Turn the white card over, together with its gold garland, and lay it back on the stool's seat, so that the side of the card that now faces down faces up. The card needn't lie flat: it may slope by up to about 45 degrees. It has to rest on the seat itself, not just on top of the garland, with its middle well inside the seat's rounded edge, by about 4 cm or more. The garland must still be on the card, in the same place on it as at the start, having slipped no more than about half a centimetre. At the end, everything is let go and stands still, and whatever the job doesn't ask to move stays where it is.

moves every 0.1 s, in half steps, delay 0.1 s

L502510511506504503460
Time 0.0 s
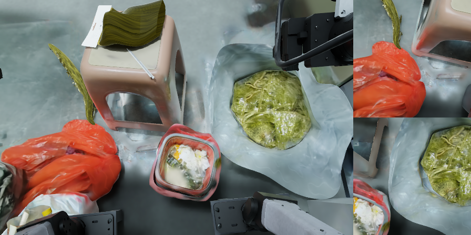C571 R556580307495588547599500510094 L418579293494587550599501511094

L505520521511508506460
L510548548524520516470
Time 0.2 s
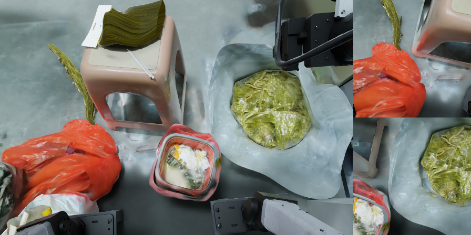C571 R556580307495588547599500510094 L417581296493585552599501511056

L520566566535532524488
L528588577540544529494
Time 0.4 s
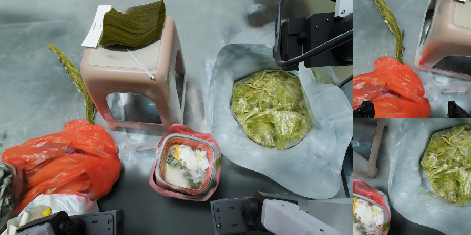C571 R556580307495588547599500510094 L417586303491578563600507506045

L531602582541548533500
L537610585541552535500
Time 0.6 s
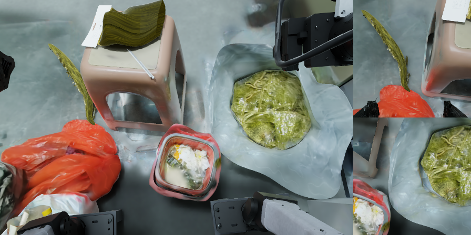C571 R556580307495588547599500510094 L418593312491566574599516498044

L545614586541556535500
L545614586539556537500
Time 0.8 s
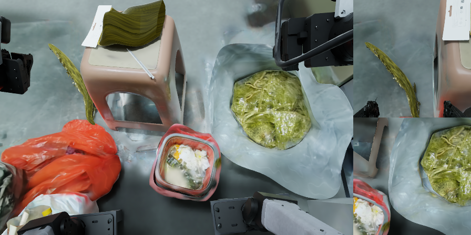C571 R556580307495588547599500510094 L419601321494552585596528490044

L547626585535558536500
L547618570527552533500
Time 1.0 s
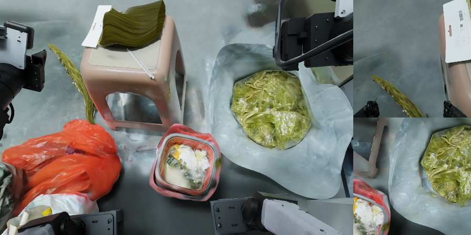C571 R556580307495588547599500510094 L421612332501537593589542482044

L547602558522548528500
L540568539515538521500
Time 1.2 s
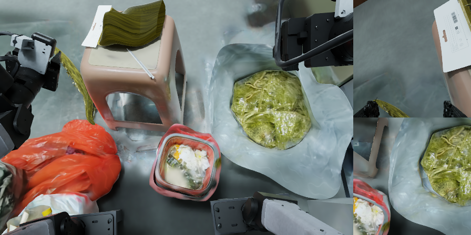C571 R556580307495588547599500510094 L423618336506531595585548478044

L534546526512530514500
L527520510507522509500
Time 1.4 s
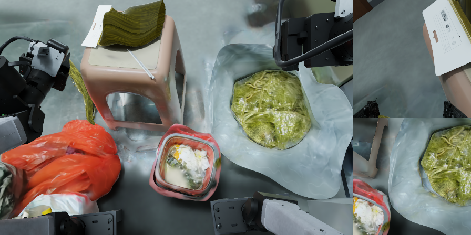C571 R556580307495588547599500510094 L425623339512528595581553474044

L522510502503514505500
L516502499502510502500
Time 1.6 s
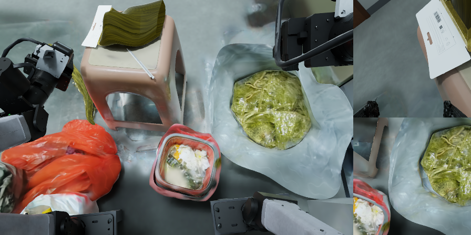C571 R556580307495588547599500510094 L425624339514528595579554472044

L514502498502508502500
L514502498502508500500
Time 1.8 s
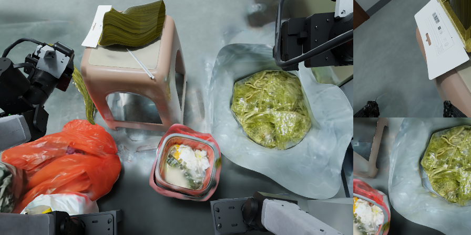C571 R556580307495588547599500510094 L425624339514528595579555472044

L512502498502508500500
L510504500500506500500
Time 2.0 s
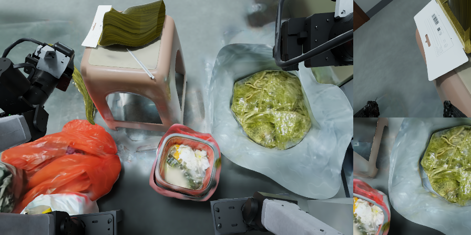C571 R556580307495588547599500510094 L426624339515527595579555472044

L508504499
L504502501
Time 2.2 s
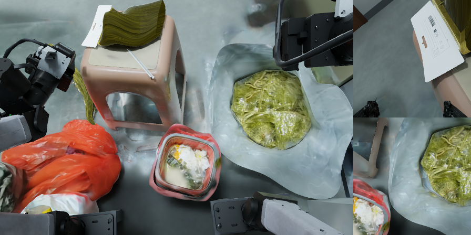C571 R556580307495588547599500510094 L426624339516527595578555471044

hold
hold
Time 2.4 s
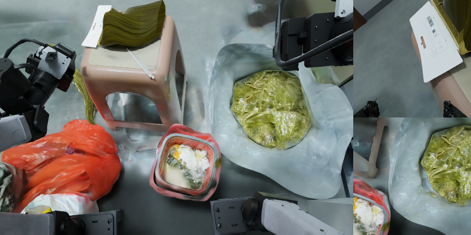C571 R556580307495588547599500510094 L427624339517528595578555470044

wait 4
L501502506500500514500
L500506510500498526500
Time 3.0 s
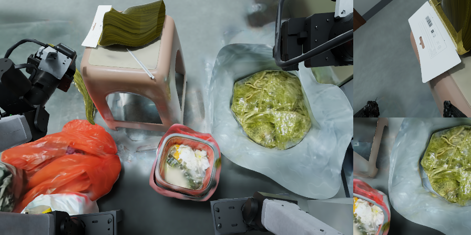C571 R556580307495588547599500510094 L427624339517528595577556470044

L500514526497496554500
L496518540498492577500
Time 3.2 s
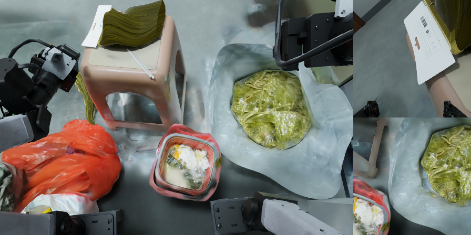C571 R556580307495588547599500510094 L429627340516531594572561467044

L491514555499492593500
L484508560502490602500
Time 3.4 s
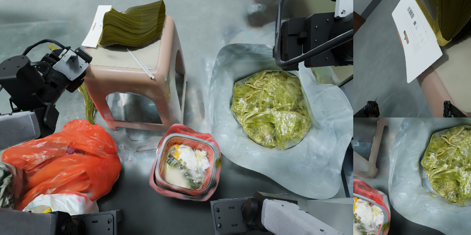C571 R556580307495588547599500510094 L432630343511535593557574465044

L479504555503488594500
L476504549503488584500
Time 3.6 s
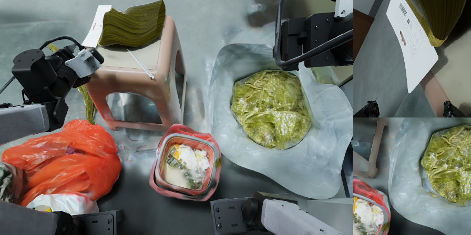C571 R556580307495588547599500510094 L433632347503537593537586464044

L474496538503488559500
L475496528502488539500
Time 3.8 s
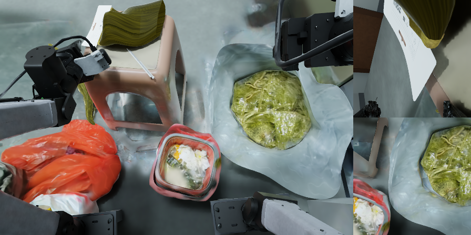C571 R556580307495588547599500510094 L433633350496536593522591466044

L479496517500490522500
L482496513502492512500
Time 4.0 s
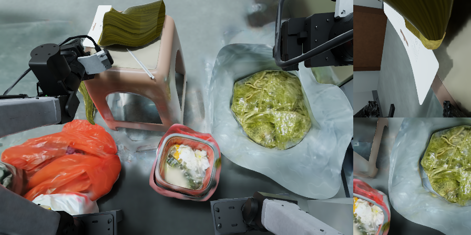C571 R556580307495588547599500510094 L432633351494536593517593466044

L482496511501492508500
L482496509501492506500
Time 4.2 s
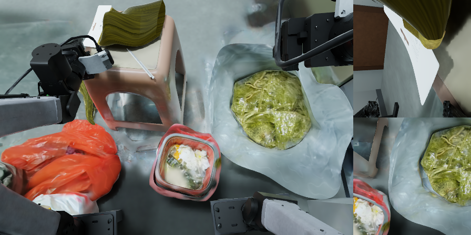C571 R556580307495588547599500510094 L432633351493535593515593466044

L482496509499492504500
L482496509500492502500
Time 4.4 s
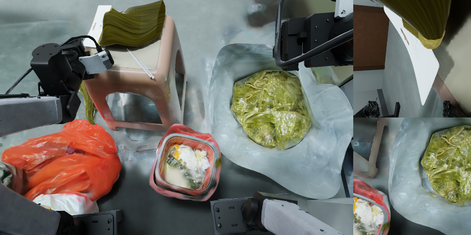C571 R556580307495588547599500510094 L432633351492535593514593466044

L487496508500492502500
L489496504
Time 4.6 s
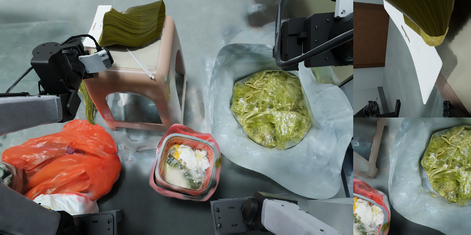C571 R556580307495588547599500510094 L431633352490536593514593466044

L493494503
L497492504
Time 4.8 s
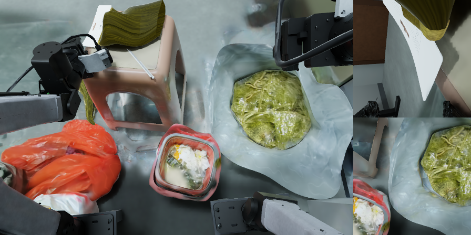C571 R556580307495588547599500510094 L430633352489536593514593466044

L500492502
L502494502
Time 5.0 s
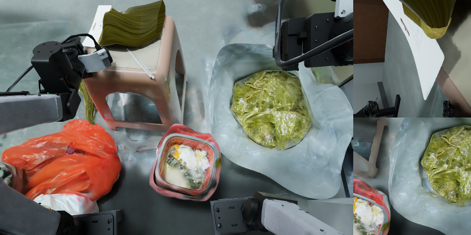C571 R556580307495588547599500510094 L430633352488536593514593466044

L502494500
L502494500
L500496500
L500496500
L502496500
L502496500
L500496500
L500496500
L500496500
hold
L500496500
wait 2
L503496509
L503496517
L508498526
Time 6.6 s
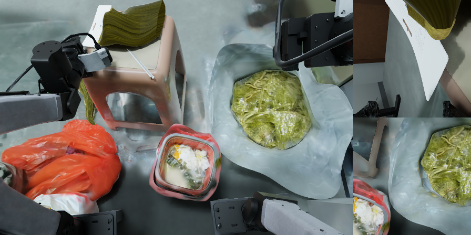C571 R556580307495588547599500510094 L430631353488535593514593467044

L511508530
L514522527
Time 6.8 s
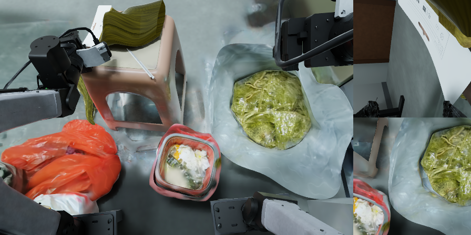C571 R556580307495588547599500510094 L430629356488533594515594469044

L515528521494502499500
L512526512
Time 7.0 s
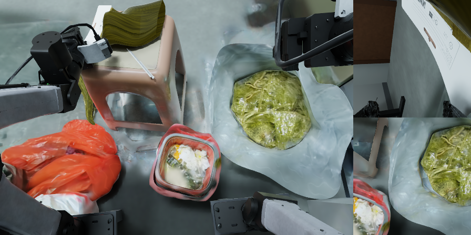C571 R556580307495588547599500510094 L431629358489533594515594469044

L511524506
L510524502
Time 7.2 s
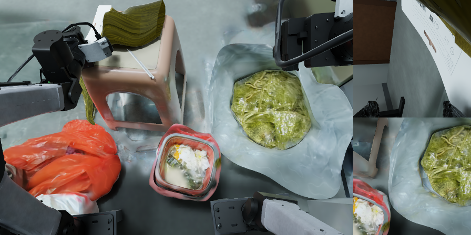C571 R556580307495588547599500510094 L431629358489533594515594469044

L510526500494502501500
L510526500494502501500
L510526500494502501500
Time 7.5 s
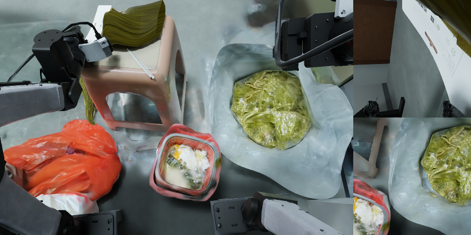C571 R556580307495588547599500510094 L431630358489533594515594469044

L508520499
L502512500
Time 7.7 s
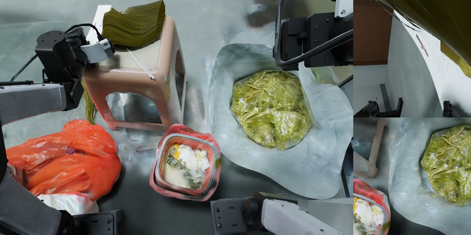C571 R556580307495588547599500510094 L432632358489534593515593467044

L502506500
L502504500
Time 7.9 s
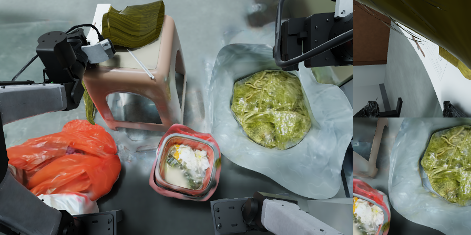C571 R556580307495588547599500510094 L432632358489535593515593467044

L502504500
hold
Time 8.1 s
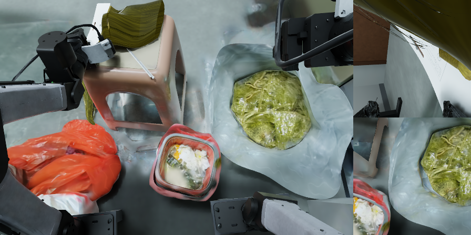C571 R556580307495588547599500510094 L432632359489535593515593467044

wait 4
L499498494
L498494489498504500500
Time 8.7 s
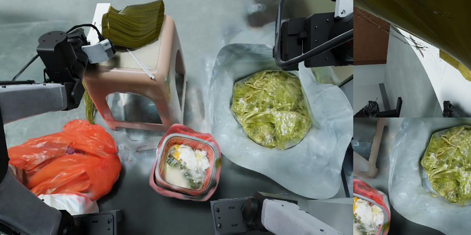C571 R556580307495588547599500510094 L432632359489535593515593467044

L494494477496512497500
L490492464495518495500
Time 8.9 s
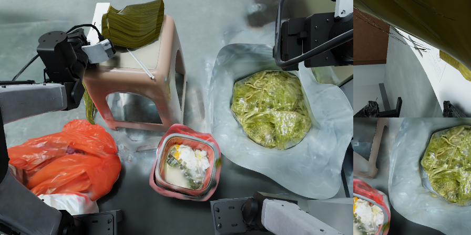C571 R556580307495588547599500510094 L432632358491536593514593466044

L487496455493526491500
L483500453493530491500
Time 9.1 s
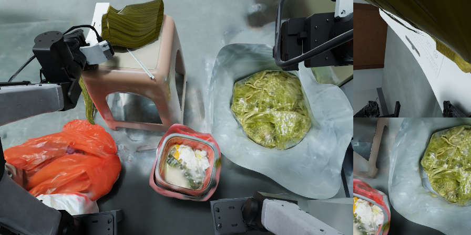C571 R556580307495588547599500510094 L431632356495537593514592464044

L488508462493530491500
L495510471495528491500
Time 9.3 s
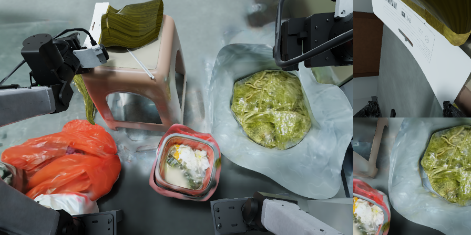C571 R556580307495588547599500510094 L428634354501540592515590460044

L503504482499524494500
L508502489501520494500
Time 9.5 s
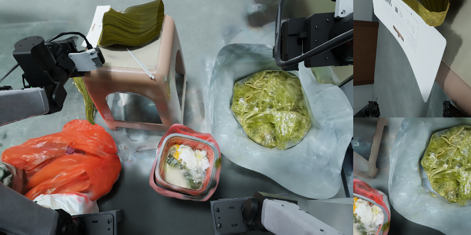C571 R556580307495588547599500510094 L428634353506541591514590459044

L508502491501514496500
L504502490501510496500
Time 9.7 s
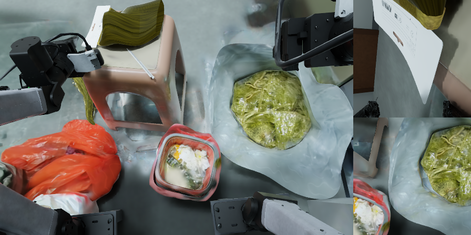C571 R556580307495588547599500510094 L429634353510541591513590458044

L501502492500506498500
L499502492
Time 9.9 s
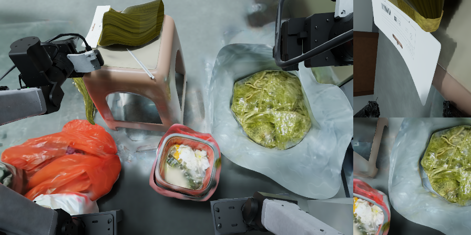C571 R556580307495588547599500510094 L429634353510541591513590458044

L499502492
L499502492
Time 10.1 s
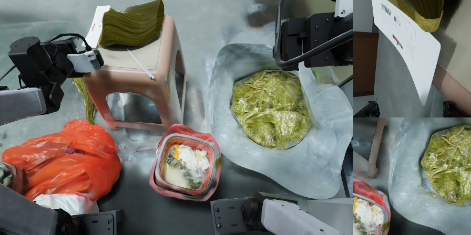C571 R556580307495588547599500510094 L429634353511540591513590458044

L499502494
L499504494
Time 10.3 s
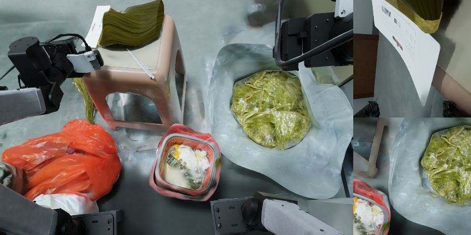C571 R556580307495588547599500510094 L429634353512540591513590458044

L497504493
L499504494
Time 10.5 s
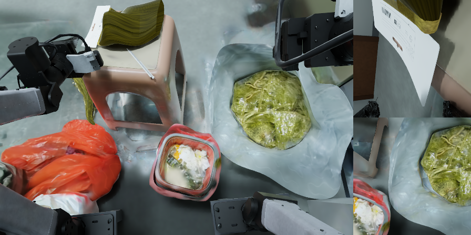C571 R556580307495588547599500510094 L429634353513540591513590458044

L499504496
L499504496
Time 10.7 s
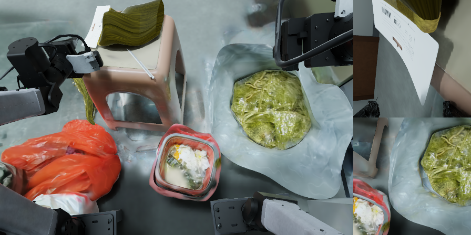C571 R556580307495588547599500510094 L429634353513540591513590459044

L499504496
L499502496
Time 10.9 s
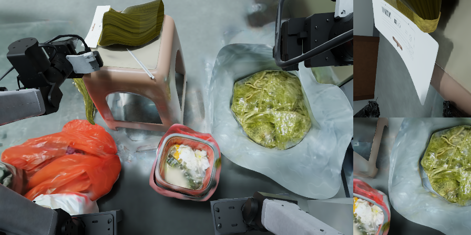C571 R556580307495588547599500510094 L429634352513540591513590459044

L498502498
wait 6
L497502504
L496502512
L498500522500498500500
L501498533500494500500
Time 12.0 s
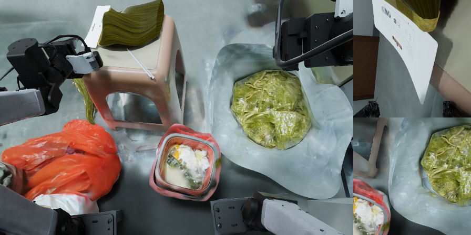C571 R556580307495588547599500510094 L429634352513540591513590458044

L504494539503486505500
L507492542505476507500
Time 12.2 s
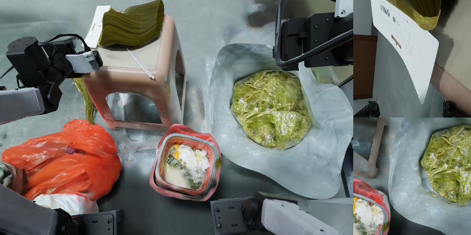C571 R556580307495588547599500510094 L428635353510541590513590458044

L515488535509468509500
L517484531511462508500
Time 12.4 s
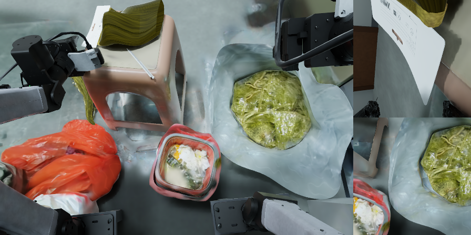C571 R556580307495588547599500510094 L429634355500541591513591460044

L516486525509468506500
L513488520510474504500
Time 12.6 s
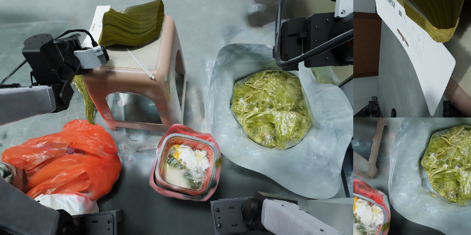C571 R556580307495588547599500510094 L430634355491540591513591462044

L509490520508482499500
L509490518506490499500
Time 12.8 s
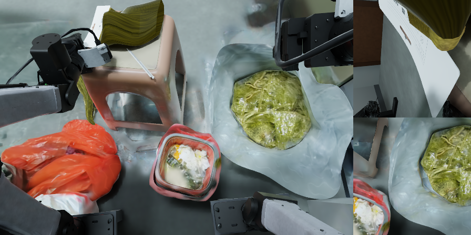C571 R556580307495588547599500510094 L430633356488539591513592463044

L509492518507494497500
L509490520507498497500
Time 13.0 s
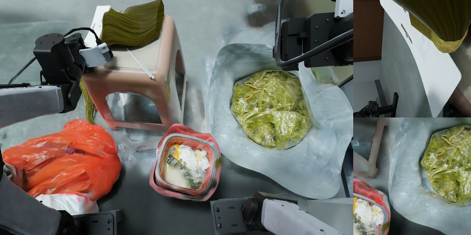C571 R556580307495588547599500510094 L430633355487539591514592463044

L511492518507498497500
L511490518507500497500
